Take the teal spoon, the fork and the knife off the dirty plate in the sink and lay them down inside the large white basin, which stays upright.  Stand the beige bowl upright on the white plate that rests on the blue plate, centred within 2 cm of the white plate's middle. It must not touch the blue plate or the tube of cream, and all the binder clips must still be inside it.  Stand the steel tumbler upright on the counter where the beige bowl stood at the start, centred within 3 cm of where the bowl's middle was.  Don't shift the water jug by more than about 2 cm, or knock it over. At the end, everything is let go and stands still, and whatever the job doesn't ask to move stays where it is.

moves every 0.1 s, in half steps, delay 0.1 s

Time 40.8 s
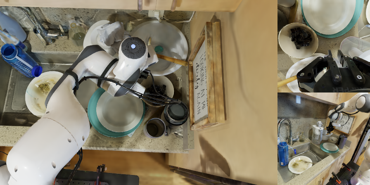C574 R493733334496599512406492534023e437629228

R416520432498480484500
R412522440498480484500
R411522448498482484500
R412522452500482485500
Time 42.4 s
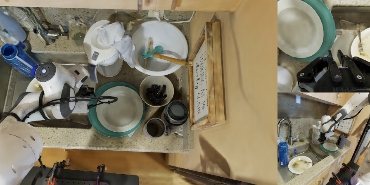C574 R441755318515599503401515500023e425623218

R427560515499482487500
R428560518499482487500
R428560522499482487500
R428562526501480487500
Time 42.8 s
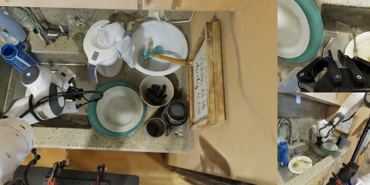C574 R430763318520598502402520492023e421626224

R429566529501480487500
R431566530501480487500
R433570531501480487500
R432572532500480489500
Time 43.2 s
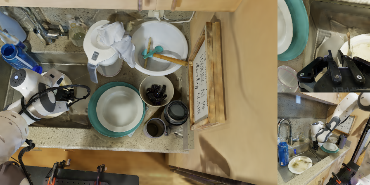C574 R419773319524597502404524484023e416630231

R434572533500480489500
R434576533500480489500
R436578534502480490500
R439574531502482490500
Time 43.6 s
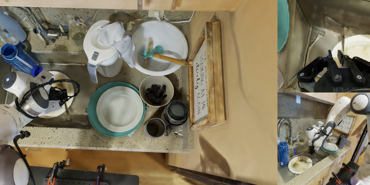C574 R410783321528596502407528475023e411636239

R454558528503484493500
R461550527503486493500
R467542527505488493500
R472536525505488493500
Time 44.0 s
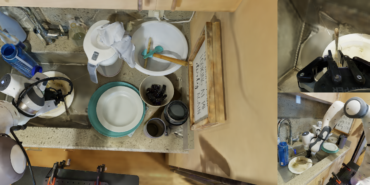C574 R402792322531595502410531469023e405643245

R473532523504488495500
R476528520504490495500
R481524520504490495500
R483522519506490496500
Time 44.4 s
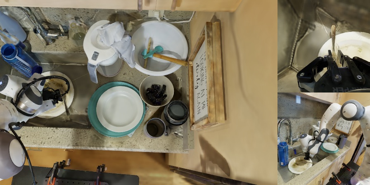C574 R399796323532595503411532467023e403647248

R484520517506490496500
R484520517506492496500
R484518517504492495500
R487514516503492497500
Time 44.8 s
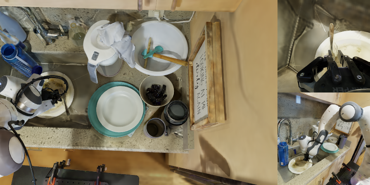C574 R397799324533594503412532465023e402649249

R491508516505494498500
R496504514505494498500
R497502512505494498500
R497502512505494498500
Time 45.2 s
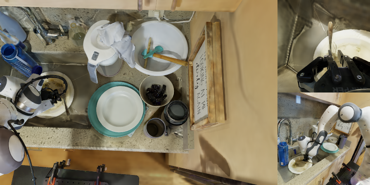C574 R397800324533594504412532465023e401650250

R497502512505494498500
R496502509503496497500
R496502505
R497502503
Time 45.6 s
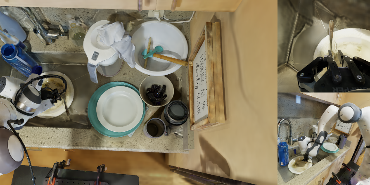C574 R396800325534594506413533464023e401650250

hold
hold
hold
hold
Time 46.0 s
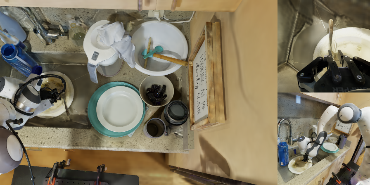C574 R396800326534594506414534463023e400651250

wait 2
R508520501
R516536504
R519548506
R519550506
R515544506
R512536507
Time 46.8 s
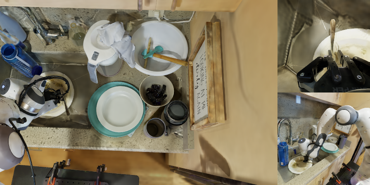C574 R399807326535594506414534463023e399654252

R508522508
R506518507
R506516507
R507518505
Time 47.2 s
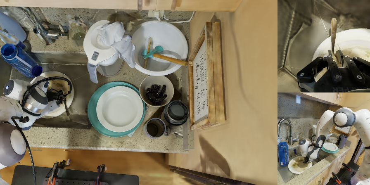C574 R400810326535594506414535463023e399657254

R507520505
R507520505
R505514504
R505508504
